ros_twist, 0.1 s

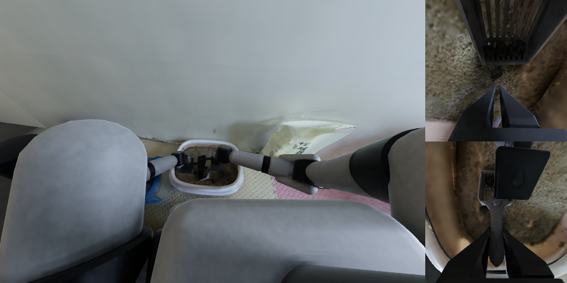R 443 34 124, 7 12 -99, 100 2 7, 21. L 464 196 40, 2 -9 -100, -100 3 -3, 9. Base. Camera 64 59 753, 69 -1 -72, 0 -100 1

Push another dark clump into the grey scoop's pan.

right_twist: {linear: {x: -0.002, y: 0.000, z: -0.003}, angular: {x: 0.00, y: 0.00, z: 0.00}}
right_gripper: {position: 0.000}
left_twist: {linear: {x: 0.019, y: -0.059, z: 0.005}, angular: {x: -0.03, y: -0.04, z: -0.01}}
left_gripper: {position: 0.008}
cmd_vel: {linear: {x: 0.000, y: 0.000}, angular: {z: 0.00}}
